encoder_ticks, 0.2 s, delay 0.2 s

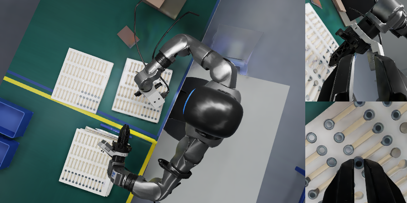R joints -73 -28 71 4 -2 5 78, 199 12 46, -31 18 -94, 48 88 1, 8. L joints -30 82 -32 20 -88 43 -79, 236 171 164, 19 -98 -5, -47 -13 87, 17. Camera 175 62 1099, 1 -3 -100, -91 -41 0
1221,1735,2857,2094,2027,2100,2931,8,1703,2976,1679,2281,1045,2542,1147,17

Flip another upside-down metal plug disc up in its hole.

1210,1748,2878,2129,2033,2092,2924,3,1703,2975,1679,2281,1045,2542,1147,18
